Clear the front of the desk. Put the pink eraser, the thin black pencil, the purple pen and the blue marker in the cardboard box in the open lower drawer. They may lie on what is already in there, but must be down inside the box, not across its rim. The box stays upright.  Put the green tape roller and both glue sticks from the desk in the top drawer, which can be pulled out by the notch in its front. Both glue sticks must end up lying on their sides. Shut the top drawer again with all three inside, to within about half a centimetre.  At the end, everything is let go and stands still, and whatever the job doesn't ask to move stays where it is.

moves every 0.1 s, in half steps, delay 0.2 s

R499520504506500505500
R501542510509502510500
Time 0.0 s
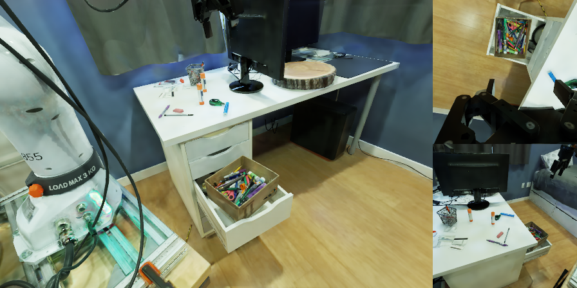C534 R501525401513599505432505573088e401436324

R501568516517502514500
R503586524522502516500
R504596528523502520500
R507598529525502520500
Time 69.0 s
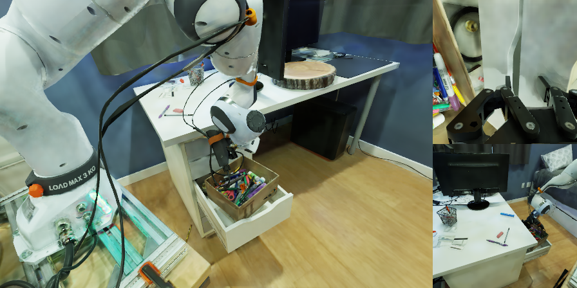C534 R494642443468571563468429563044e490495355

R494498502
R494498502
R494498502
R494498502
R494498502
R504488486
R512478469
R524464447
R536450424
R540422411494504500500
R537398401487510500500
R521362416477518499500
R505336434470524499500
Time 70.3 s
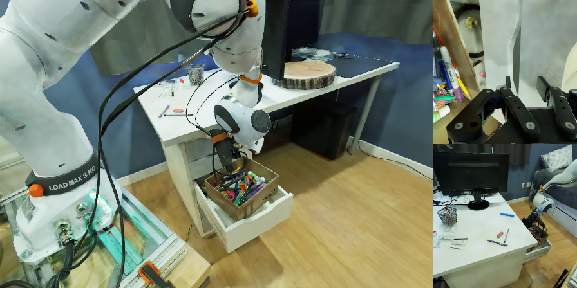C534 R498638439469570564471429563044e489491352

R493366448475518499500
R485364452468522497500
R483364451463528496500
R474372462459532496500
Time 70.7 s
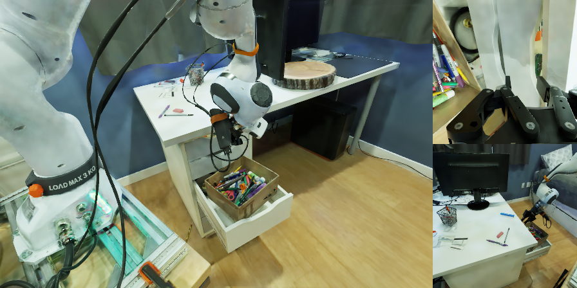C534 R501619437474574562479433571044e481473352

R463376474458536494500
R452400485458534494500
R445426490460532493500
R443456492465530494500
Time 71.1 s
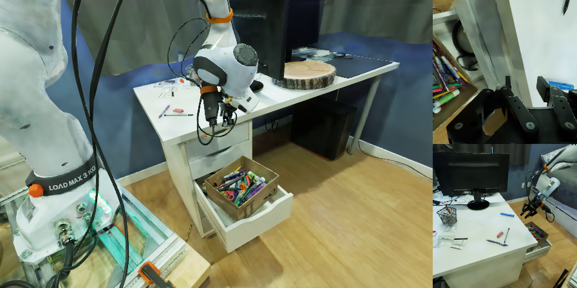C534 R496603441481583553492445583044e466457358

R446476495469528493500
R451490498471526494500
R455496503473524494500
R459496508475524493500
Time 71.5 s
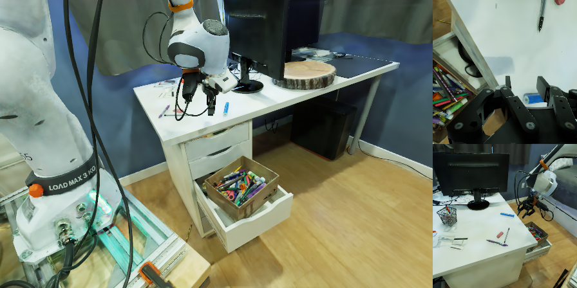C534 R484596448488590542504459591045e451450366

R460494512475524493500
R460490514477526492500
R462488520477526492500
R462486526479526494500
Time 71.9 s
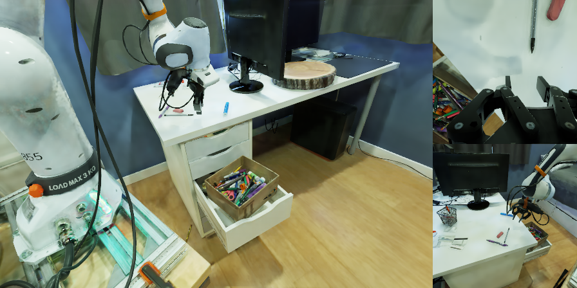C534 R473598455491595531514470594045e442449375

R463486530480526496500
R464488532479524498500
R466490533477524499500
R469496536477526499500
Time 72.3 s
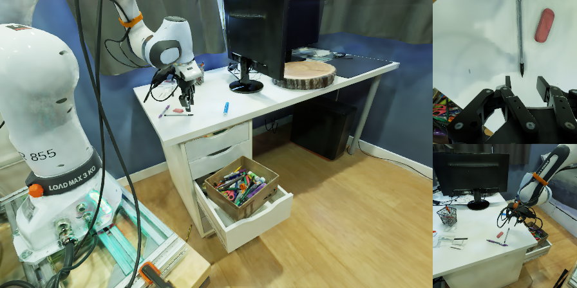C534 R461598463497597522525479595045e432450381

R474502537477524499500
R494504523482518497500
R503506518482516497500
R510506512482516497500
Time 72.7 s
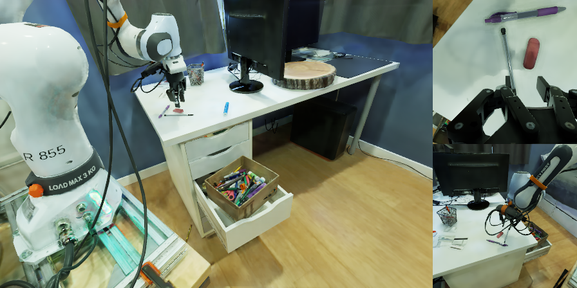C534 R450596471498599514535488593045e424451385

R512504511484516496500
R514500510486514496500
R521500502489510497500
R527498498489508497500
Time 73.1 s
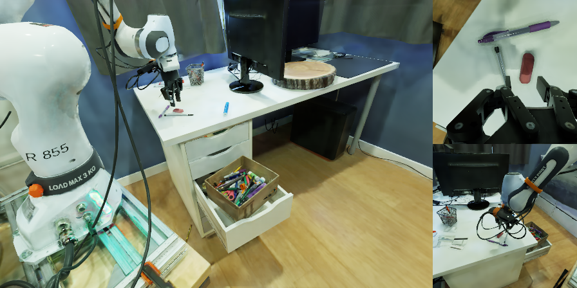C534 R445597476498600508541493591045e420453389

R530498495489506497500
R530496495488506495500
R526496496490506495500
R524496497491508497500
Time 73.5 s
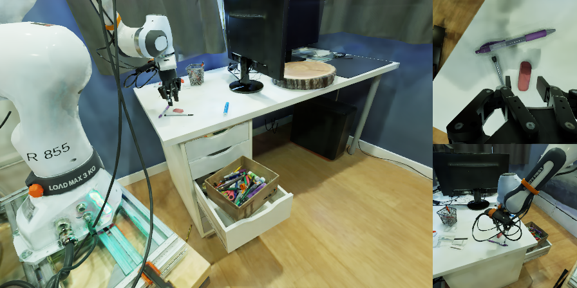C534 R442598478498600505544496590045e419455391

R524496497491508497500
R531496493491506497500
R536496489493504496500
R542496485493504496500
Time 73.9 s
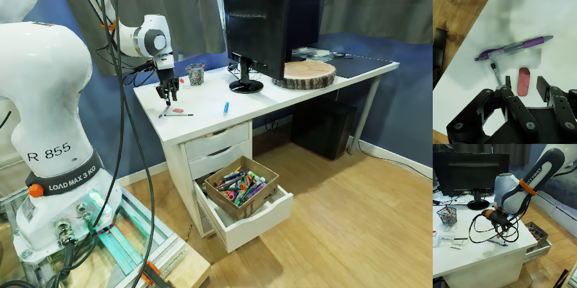C534 R440598480498600503546498589045e418456392

R543496483493504496500
R543494483494502495500
R541494483494502495500
R533494486495502497500
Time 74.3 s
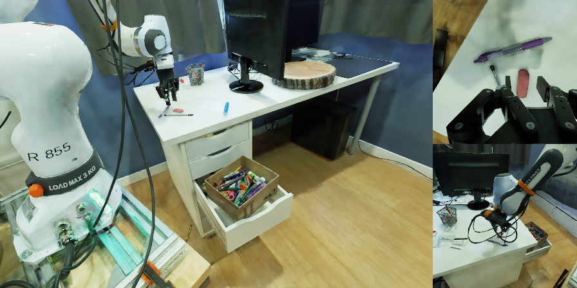C534 R440598481498600503547499588045e417457393

R520494490
R508494493
R501496498
R498496499
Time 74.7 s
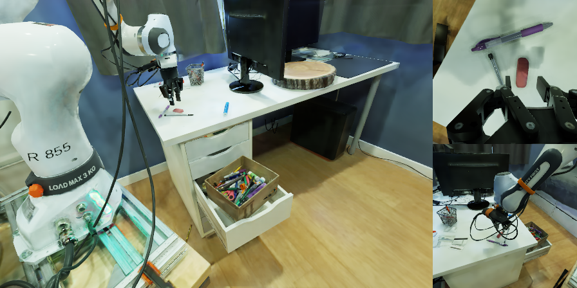C534 R445598479500600500548500588045e418457393

R498496499
R498496499
R498496499
R498496499
R498496499
R498496499
R498498499
hold
